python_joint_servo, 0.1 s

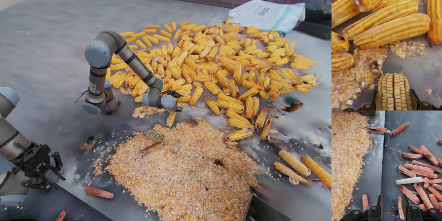R joints -72 -53 -112 -78 80 16, 369 -374 424, 48 -2 -88, -3 -100 1, 33. L joints -77 -110 -122 -36 125 -86, 476 433 46, -10 56 -82, 99 16 -1, 50. Camera 833 -496 1114, -28 62 -73, 91 41 0
right.servo_j([-1.265, -0.918, -1.962, -1.360, 1.404, 0.286])
right.gripper.move(0.033)
left.servo_j([-1.351, -1.914, -2.131, -0.632, 2.174, -1.499])
left.gripper.move(0.050)

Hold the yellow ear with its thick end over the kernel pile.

left.servo_j([-1.355, -1.866, -2.098, -0.731, 2.177, -1.546])
left.gripper.move(0.009)
